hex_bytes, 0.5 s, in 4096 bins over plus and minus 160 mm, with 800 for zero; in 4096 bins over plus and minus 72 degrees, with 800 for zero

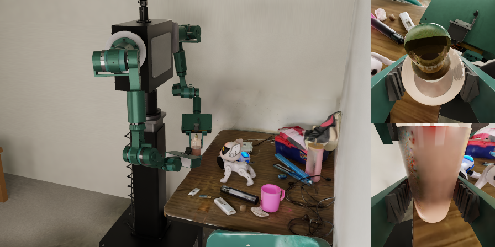R 48 828 1785, 51 27 82, 85 0 -53, 48. L 52 767 1784, -3 71 -71, -100 0 4, 48. Base. Camera 936, 0 34 94, 100 0 0

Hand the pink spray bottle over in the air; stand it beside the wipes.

81A80B8068008067FE2787FD7FF801800800800903800800800
